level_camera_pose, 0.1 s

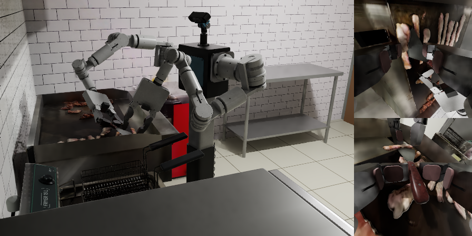R -342 670 1663, 50 48 -72, -62 -39 -68, 0. L -239 660 1618, -48 87 -7, -86 -49 -12, 73. Base. Camera 1069, 0 34 94, 100 0 0
R415667666550548428438461432000 L440665654452587493414451488073 B500500500

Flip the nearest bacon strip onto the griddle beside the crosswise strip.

R414667667549548428438462432000 L439665655452587493413452488070 B500500501
